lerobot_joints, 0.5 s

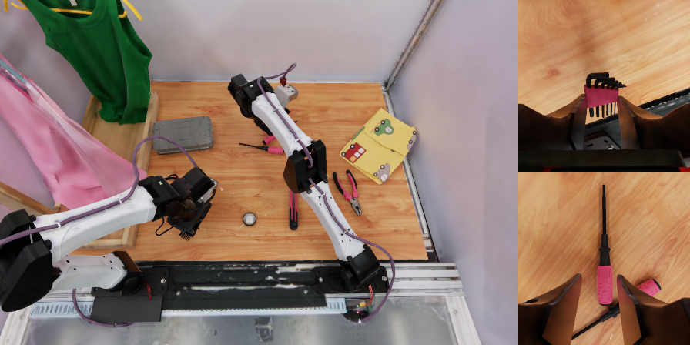R joints 32 160 165 -89 42 80, 490 -99 63, 41 -53 -75, -78 -63 2, 41. L joints -48 75 44 -47 -4 -18, 140 153 53, 17 -8 -98, -48 -87 -1, 35. Camera -101 -30 844, 47 -2 -88, -1 -100 2
{"right_j1.pos": 31.8, "right_j2.pos": 160.2, "right_j3.pos": 164.6, "right_j4.pos": -88.5, "right_j5.pos": 41.5, "right_j6.pos": 80.1, "right_grip.pos": 47, "left_j1.pos": -47.7, "left_j2.pos": 75.5, "left_j3.pos": 43.6, "left_j4.pos": -47.3, "left_j5.pos": -4.1, "left_j6.pos": -17.5, "left_grip.pos": 39}

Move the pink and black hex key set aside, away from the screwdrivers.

{"right_j1.pos": 31.8, "right_j2.pos": 160.2, "right_j3.pos": 164.7, "right_j4.pos": -88.6, "right_j5.pos": 41.5, "right_j6.pos": 80.1, "right_grip.pos": 45, "left_j1.pos": -48.3, "left_j2.pos": 76.3, "left_j3.pos": 36.4, "left_j4.pos": -39.0, "left_j5.pos": -3.5, "left_j6.pos": -15.8, "left_grip.pos": 24}
